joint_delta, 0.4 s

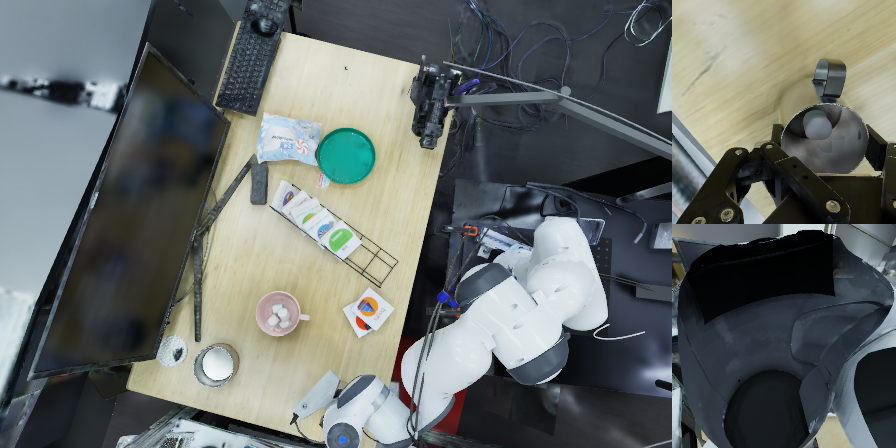R joints 22 33 19 -111 -16 142 -90, 467 410 68, 0 0 -100, -63 -78 0, 70. Camera 526 93 1406, 1 -13 -99, -99 -12 0

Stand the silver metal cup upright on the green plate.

R510505492508497496509460
